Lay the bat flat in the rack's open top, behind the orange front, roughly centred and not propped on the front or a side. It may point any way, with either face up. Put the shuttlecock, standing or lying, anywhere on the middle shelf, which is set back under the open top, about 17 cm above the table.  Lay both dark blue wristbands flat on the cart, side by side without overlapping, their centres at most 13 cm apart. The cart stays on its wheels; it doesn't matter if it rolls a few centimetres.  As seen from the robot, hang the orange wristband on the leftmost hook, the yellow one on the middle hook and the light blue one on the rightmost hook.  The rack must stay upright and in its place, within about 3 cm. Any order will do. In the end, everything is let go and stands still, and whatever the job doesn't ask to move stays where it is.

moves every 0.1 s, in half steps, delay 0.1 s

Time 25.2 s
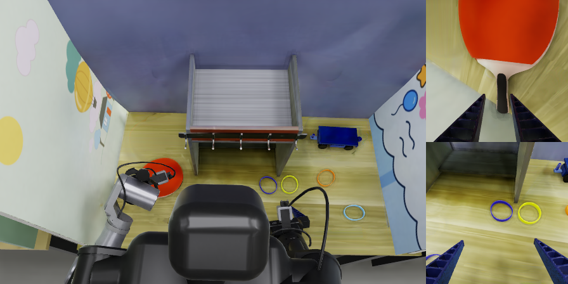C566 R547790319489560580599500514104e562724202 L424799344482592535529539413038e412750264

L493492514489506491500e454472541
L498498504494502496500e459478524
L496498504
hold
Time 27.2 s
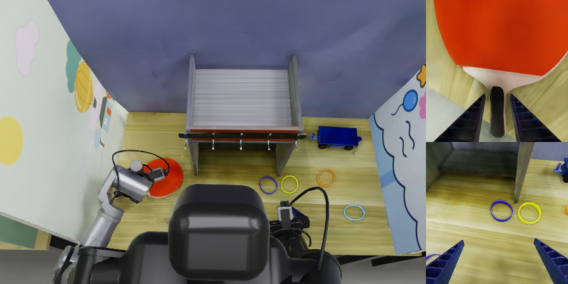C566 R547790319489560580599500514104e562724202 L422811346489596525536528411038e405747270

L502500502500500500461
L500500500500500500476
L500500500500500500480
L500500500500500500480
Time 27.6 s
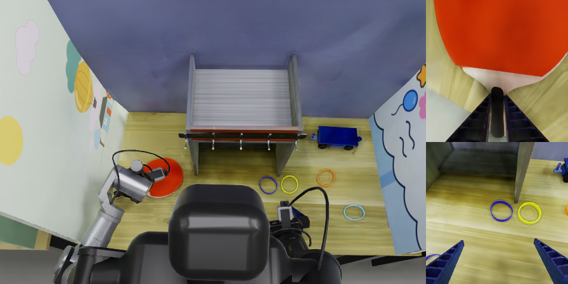C566 R547790319489560580599500514104e562724202 L422811346489596525535528411020e405747270

L500500500500500500480
L502478504504498496490
L502458508506496494490
L508428530519484483490
L517408547530476472490
L523398557536472466490
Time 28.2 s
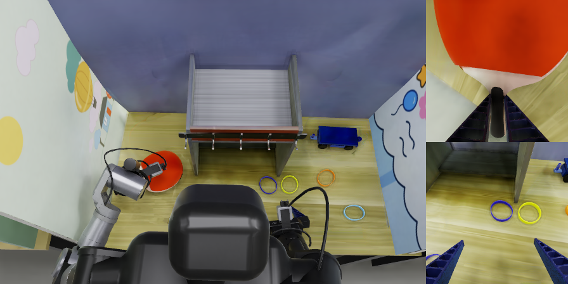C566 R547790319489560580599500514104e562724202 L424801349496594533545531416020e405746269

L523400555536472464490
L523398555536472466490e509506489
L521398555534472466490e514508497
L527396557532476466490
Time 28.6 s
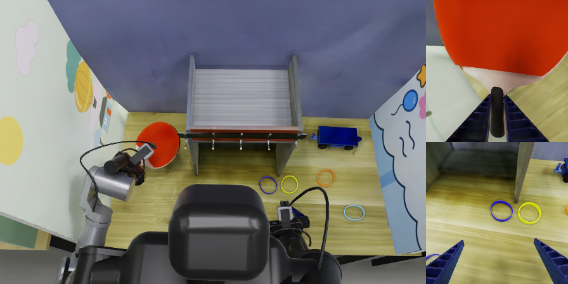C566 R547790319489560580599500514104e562724202 L429781360509582556569536437020e407748267

L529392556530478468490
L533390554528484470490
L535390554526486472490
L537392552521490475490
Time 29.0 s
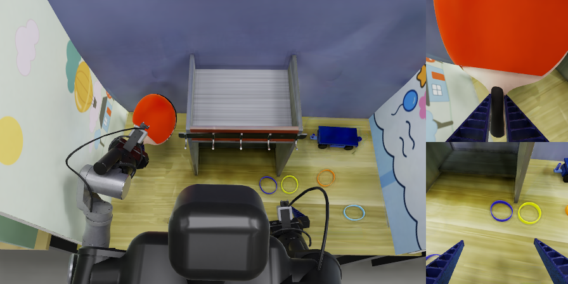C566 R547790319489560580599500514104e562724202 L435760371516567573584529454020e412749272

L541392550519494477490e500482568
L543392548517498479490e492472575
L545394546513502483490
L549396543511506487490
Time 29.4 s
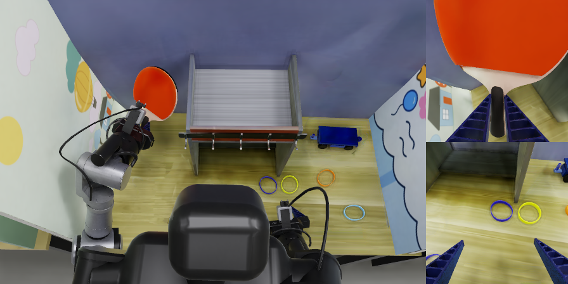C566 R547790319489560580599500514104e562724202 L444739381523555580590520461020e414746285

L551394543512508491490
L556398539510514495490e495440586
L562400537508516502490e491428585
L566406532507520510490
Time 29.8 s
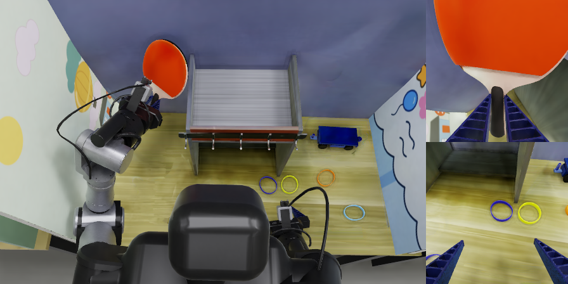C566 R547790319489560580599500514104e562724202 L455719389532548582588518455020e416736302

L576406528507526514490
L578410526505532520490
L581416521503536526490e504384570
L585434513500534536490e507376560
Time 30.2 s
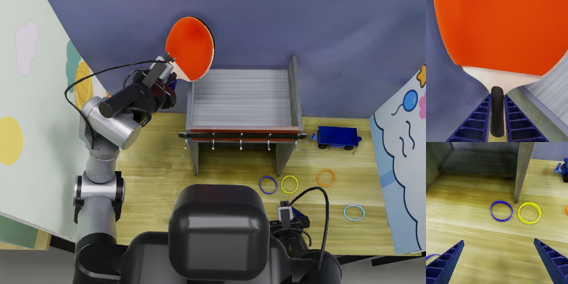C566 R547790319489560580599500514104e562724202 L471701394543550575574529439020e419718318

L585452509498534542490
L584480497495532546490
L576498494491526547490
L575520486489524549490e559402517
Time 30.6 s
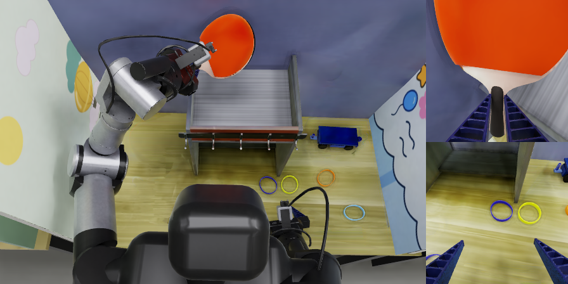C566 R547790319489560580599500514104e562724202 L486694395543562565549545425020e425698327

L569530484489522549490e562406506
L553538485489516549490
L551542481489514547490
L535532486492510535490
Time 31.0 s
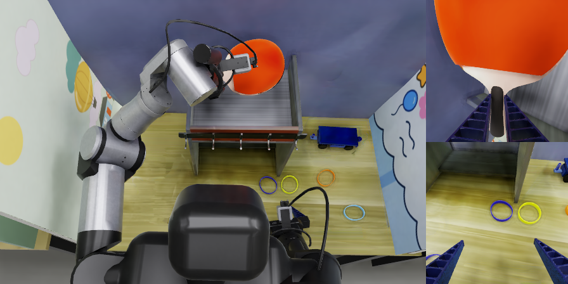C566 R547790319489560580599500514104e562724202 L501701391525582552516549414020e440680329

L520522491495504522490e537462490
L506508498497500510490e512474493
hold
L498496502
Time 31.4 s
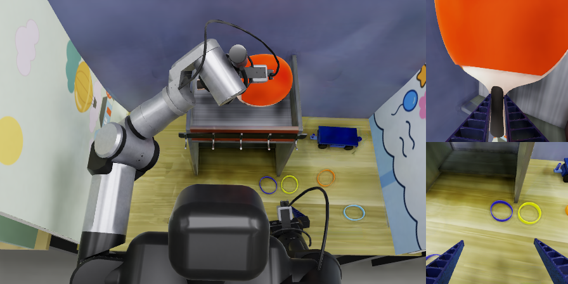C566 R547790319489560580599500514104e562724202 L505706389514587548506547412020e449674327

hold
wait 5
L500514500498500500490
L500528500496500502490
L500556500490500507490
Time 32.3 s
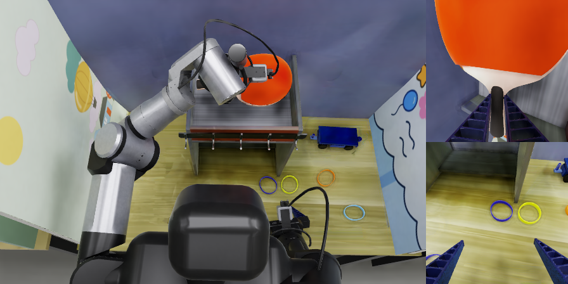C566 R547790319489560580599500514104e562724202 L505707389514587547506547412020e450674327

L500574500487500511490e514508499
L498574500487500511490e514506497
L494560504490498509490
L498550502492500506490
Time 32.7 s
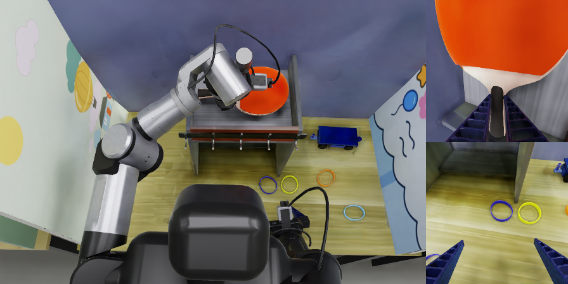C566 R547790319489560580599500514104e562724202 L505720389509591540503540408020e452677327

L498544500492500506490
L498530500494500504490
L498520500e502492498
L500510500e496490500
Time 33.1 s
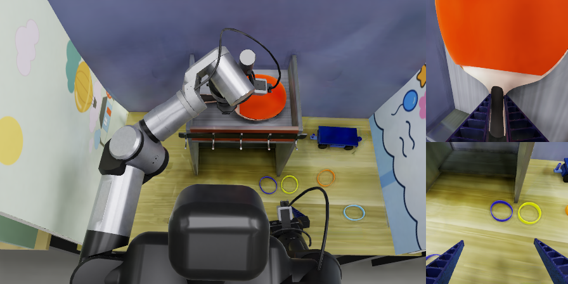C566 R547790319489560580599500514104e562724202 L505726389506593536502536407020e455678327

L494502504
hold
hold
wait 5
R517508515496502500460 L500500500500500500528
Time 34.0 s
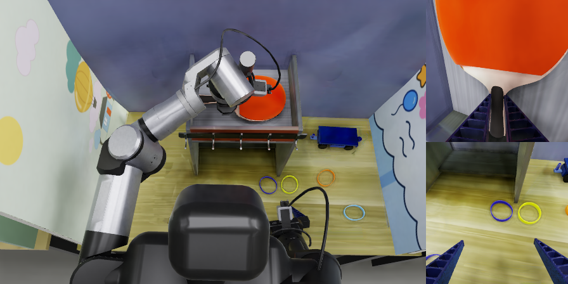C566 R547790319489560580599500514104e562725203 L505728389506593535501535406020e454677327

R534514530492506500460 L500498500500500500528
R568524560486512497460 L500498500500500500522
R591534581480516497464
R597528591480516497476 L500490498502500498500
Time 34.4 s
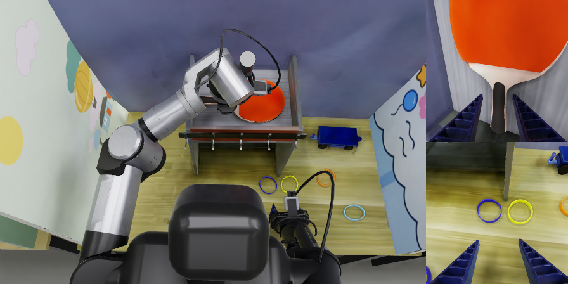C566 R553794324493565575600501509059e566731209 L505728389506593536501536407046e454677327

R591526585480514497490 L500482496506500496500e474482503
R564518563486510499500 L499454488515500489500e446474507
R542510540492508498500 L497426486523500487500
R519506517494504500500 L503420482517504489500
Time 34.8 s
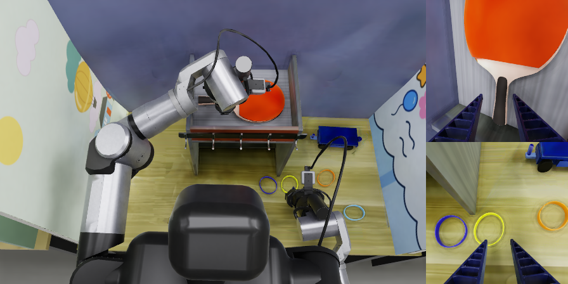C566 R571799341501576565600500499035e576742232 L505721388510590543505542410046e447674327

R508502508 L503426480508504496500
R502500502 L501444484
L501462490502500498500
L498484496e494480494
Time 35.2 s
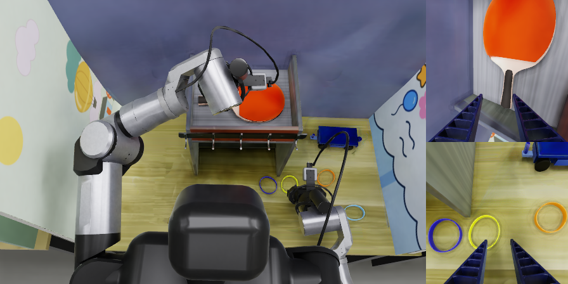C566 R573800342501577564600500498035e577743235 L505708385514587548506547412046e443668327

L500494498e494484496
hold
hold
hold
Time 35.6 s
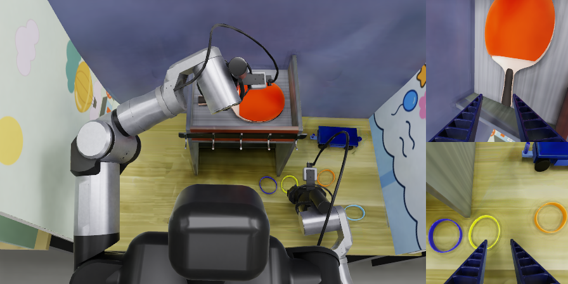C566 R573800342501577564600500497035e577743235 L505706385515587548506547412046e442666326

hold
R502510504
R503520510
R501538516
R497550522
R497548518
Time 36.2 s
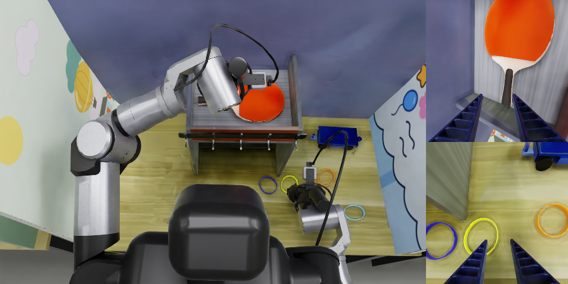C566 R574805345502577564600500497035e576744237 L505706385515587548506547412046e442666326

R499540514
R499526510
R498518506
R496508502
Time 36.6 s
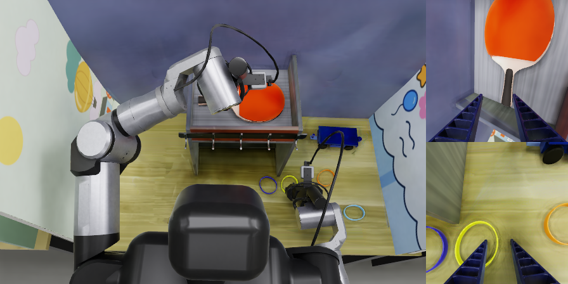C566 R574811348502577564600500497035e575745240 L505706385515587548506547412046e442666326

R496504500
hold
hold
hold
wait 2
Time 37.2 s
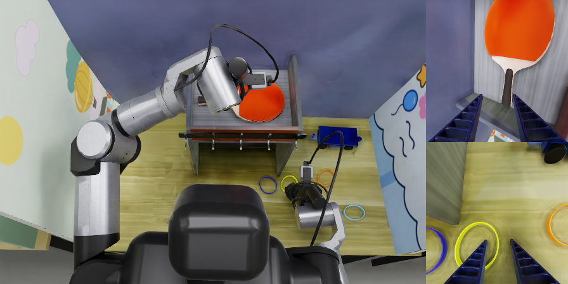C566 R573812348501577564600500497035e575746241 L505706385515587548506547412046e442666326

hold
hold
R500500500502500498465
R500500500502500498465
R500502496500500500479
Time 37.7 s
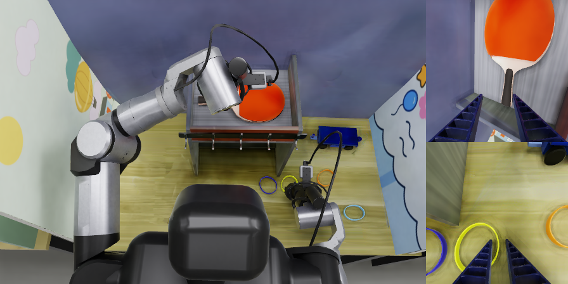C566 R573812348502576564600500497012e575746241 L505706385515587548506547412046e442666326

hold
hold
hold
R502478498504500500499
R502454496508498500499
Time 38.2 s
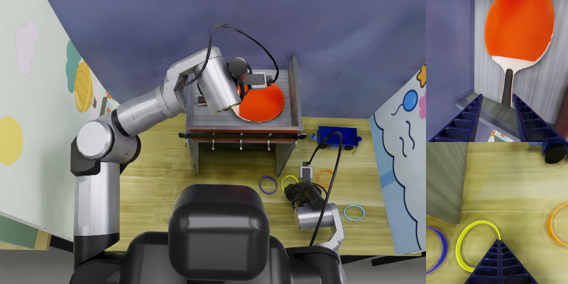C566 R573812348502577564600500497003e574746240 L505706385515587548506547412046e442666326

R503422482532494496499
R502402470554490495499
R486398461558490495499
R468392468560488495499
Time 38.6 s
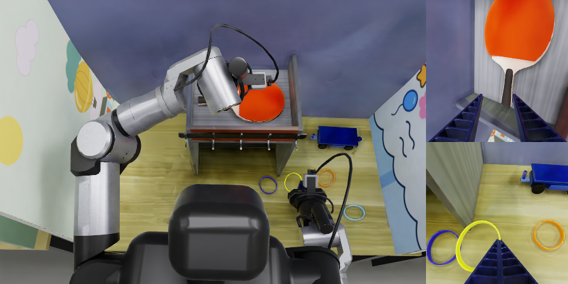C566 R573797346500560580600498502003e574740226 L505706385515587548506547412046e442666326

R439392479558486497499
R423396486554486497499
R412392495554484499499
R411396493552484499499
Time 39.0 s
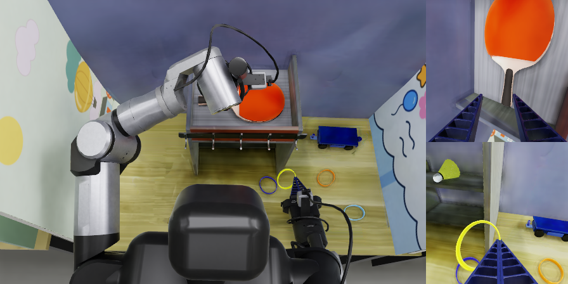C566 R563774342493521598599491509003e568731211 L505706385515587548506547412046e442666326

R409402493550484499499
R407402493550484499499
R408400495550484499499
R408400495550484499499
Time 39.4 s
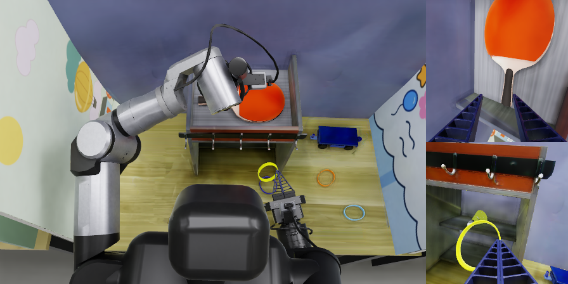C566 R544751341481483597597484517003e565733210 L505706385515587548506547412046e442666326

R414406495546486499499
R422416496544486498499
R446440497532490498499
R464462498520494501499
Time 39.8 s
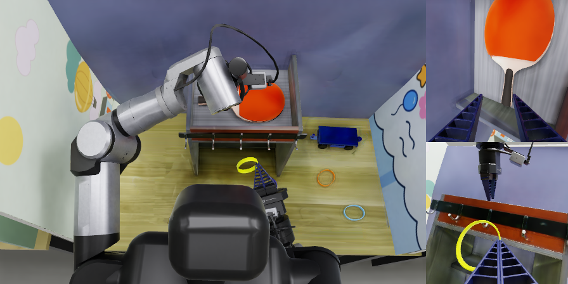C566 R525730339470450581595475520003e563740218 L505706385515587548506547412046e442666326

R482484499508498502499
R494496500e508502508
Re512500505
hold
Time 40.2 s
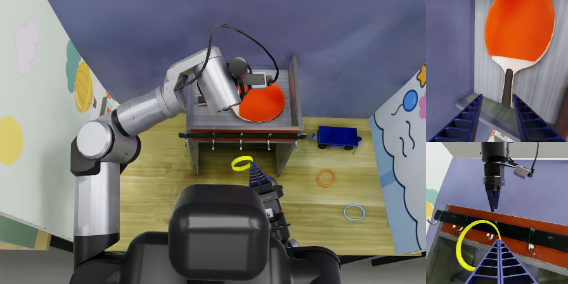C566 R522727339469445578595475520002e562742221 L505706385515587548506547412046e442666326

hold
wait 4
R499500516
R498502530
R501502548502500500499
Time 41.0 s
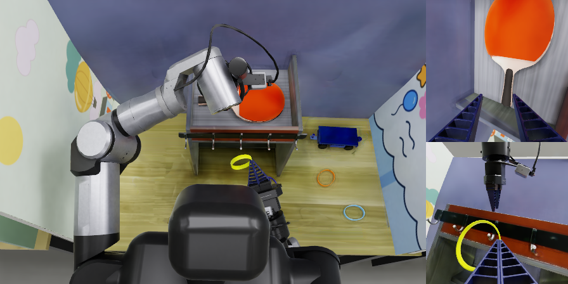C566 R522727340469445578595475520002e563742222 L505706385515587548506547412046e442666326

R501504558
R503512548
R502522530
R503524514
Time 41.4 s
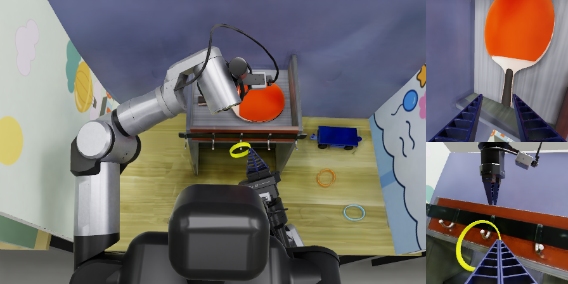C566 R522729350469445577595474520002e563747231 L505706385515587548506547412046e442666326

R502516506e513502517
R502508502e515500511
hold
hold
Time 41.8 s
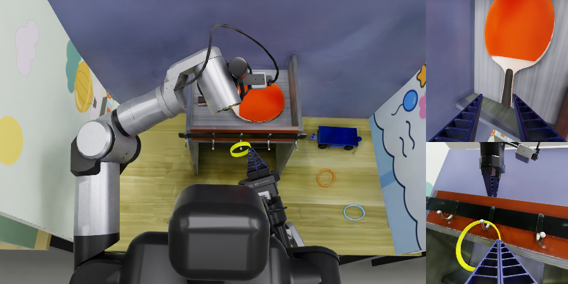C566 R522732352469445577595475520002e564748234 L505706385515587548506547412046e442666326

hold
hold
R500500500502500500523
R502500500502500500523
R507506480500500500516
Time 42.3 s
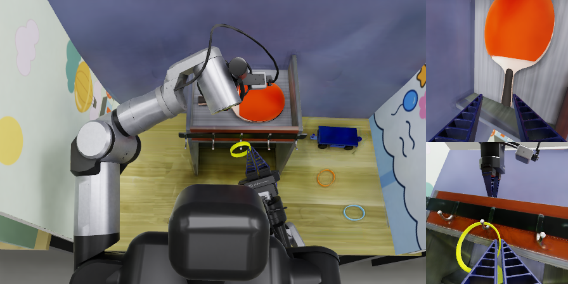C566 R522732352469444577595474520015e564747234 L505706385515587548506547412046e442666326

R512510459
R507542440483494489500
R500570428467486480500
R492586436454482475500
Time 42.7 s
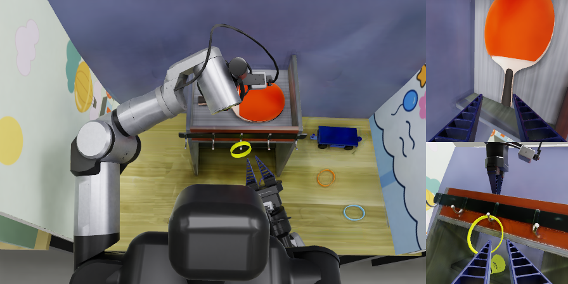C566 R523738343464452580592471525024e569742227 L505706385515587548506547412046e442666326

R483588451448480471500
R481586453448478469500
R483584451450476469500
R483586449450476469500
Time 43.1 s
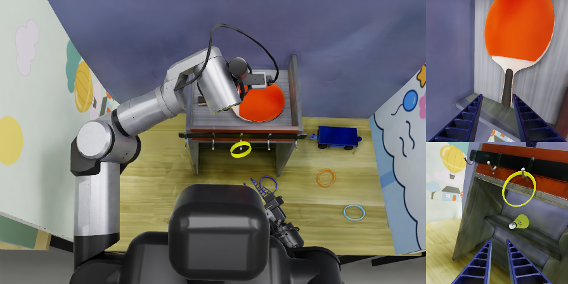C566 R520758332445494583580466550024e585728219 L505706385515587548506547412046e442666326

R485586449450476471500
R487584445450476471500
R487584443450474471500
R489582439450474471500
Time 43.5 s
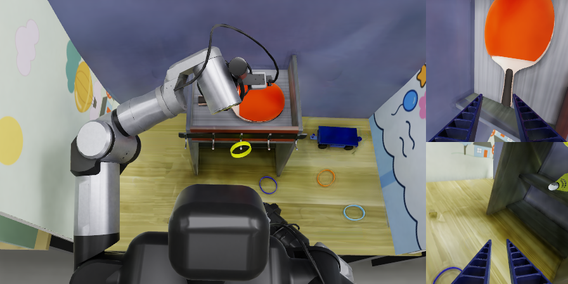C566 R518777321436537567562474574024e600717228 L505706385515587548506547412046e442666326

R494582436452472471500
R497572440456474474500
R499566446461476476500
R498546464473482481500
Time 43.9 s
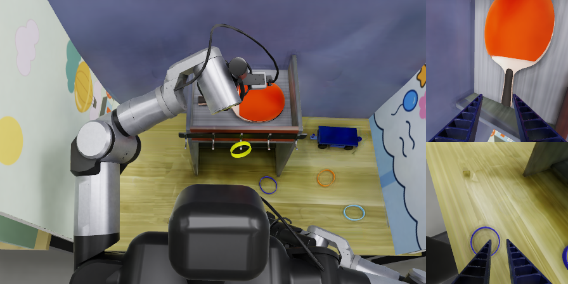C566 R517793309436566539545491589024e609713248 L505706385515587548506547412046e442666326

R501532480483490487500
R500514492494496496500
R500504500
hold
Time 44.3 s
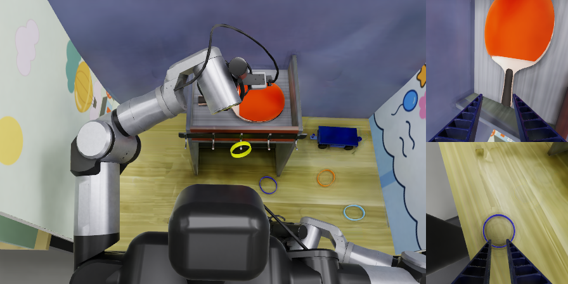C566 R517800303440576524537500593024e609714257 L505706385515587548506547412046e442666326

hold
hold
R494512504500500500540
R490522505500500500540
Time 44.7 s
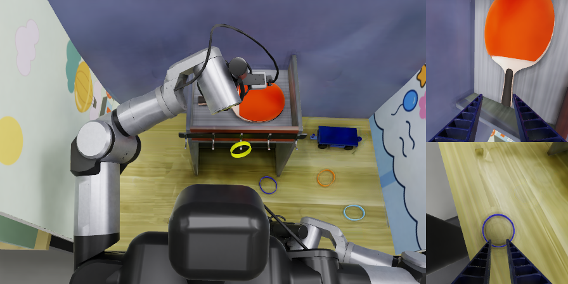C566 R517800303440576524537500593030e609715258 L505706385515587548506547412046e442666326

R484536505500500500540
R480548507500500498531
R480544507500500500519
R484536507500500500507
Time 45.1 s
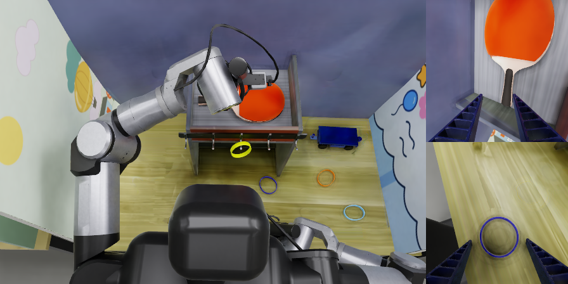C566 R514808304440576524537500593083e605721258 L505706385515587548506547412046e442666326

R492524504
R494516504
R498508502
hold
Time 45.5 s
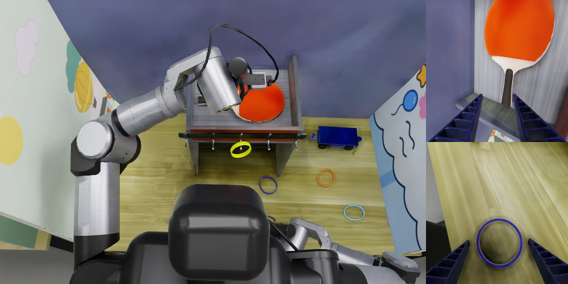C566 R512812305440577523537500593087e603725259 L505706385515587548506547412046e442666326

hold
hold
R498500500500500500460
R498500500500500500460
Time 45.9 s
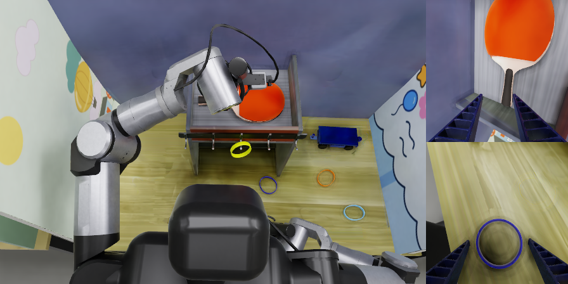C566 R512812305440577524537500593081e603725259 L505706385515587548506547412046e442666326

R500500500500500500460
R500500500500500500460
R500500500500500500460
R500500500500500500460
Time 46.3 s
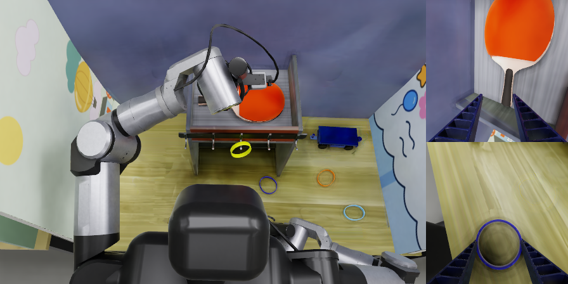C566 R512812305440577524537500593064e603725258 L505706385515587548506547412046e442666326

R508484506500504500490
R517468511500508498490
R558470535498524496490
R593478555498538494490
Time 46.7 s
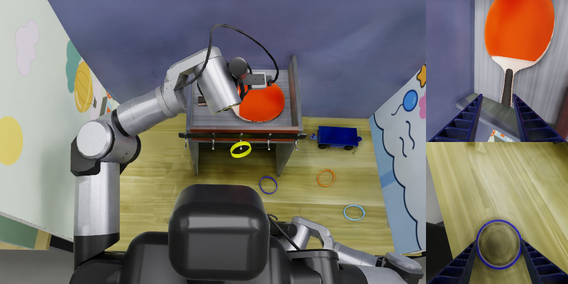C566 R515809307442577526542500591063e604723257 L505706385515587548506547412046e442666326

R616484566497544490490
R614484568498546492490
R614484570498546492490
R616486570500546492490
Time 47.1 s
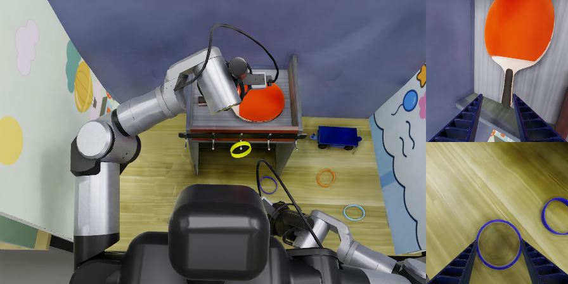C566 R537805320457581541568499573063e608716253 L505706385515587548506547412046e442666326

R616486574502544494490
R616486574500544494490
R617484578500544496490
R611480584504542498490
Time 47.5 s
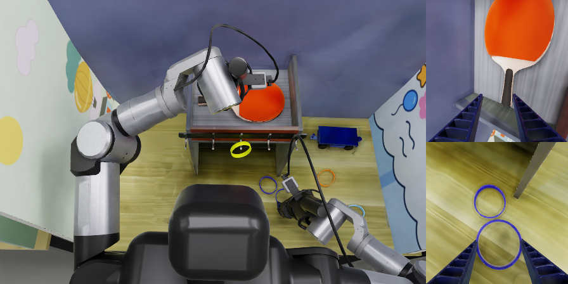C566 R561803334475583551588497547063e610712253 L505706385515587548506547412046e442666326

R611480588504542498490
R607480588504542500490
R603478592504540500490
R601478592504540500490
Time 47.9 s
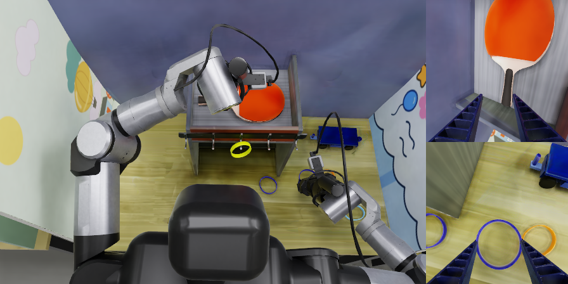C566 R583799352492582557598496519063e610713258 L505706385515587548506547412046e442666326

R600478597506540502490
R600482597508540504490
R600482597508540504490
R598482597506540502490
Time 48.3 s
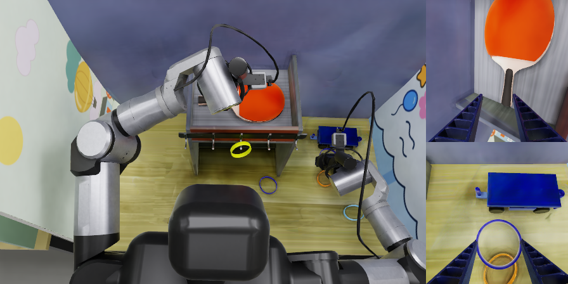C566 R603796371508579560600497491063e606717269 L505706385515587548506547412046e442666326

R589482589506536502490
R581484580506532504490
R557492555504522502490
R536494538504516502490
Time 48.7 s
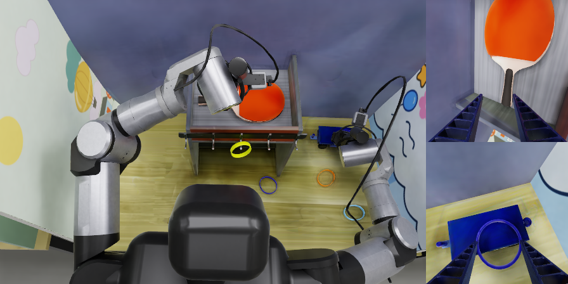C566 R619793386520577560595499469063e601719283 L505706385515587548506547412046e442666326

R515498517502508500490
R504498506
hold
hold
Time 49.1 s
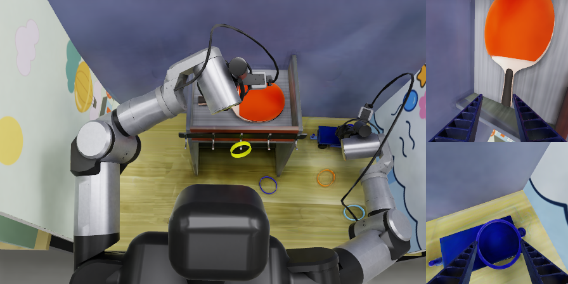C566 R624792390524576560593500463063e598719288 L505706385515587548506547412046e442666326

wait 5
R504504502498506500490
R506508504498512500490
R508518506500518500490
R510528503500522500490
